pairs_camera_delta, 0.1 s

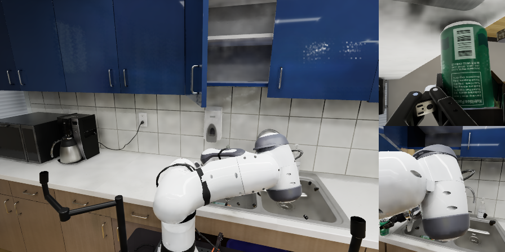R -87 361 1082, -88 48 2, 12 25 -96, 59. Camera 878, 0 -97 -25

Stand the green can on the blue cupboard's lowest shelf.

position x=+1 y=-3 z=-2 rotation rx=+0.1 ry=-0.3 rz=-0.1 grip=-41
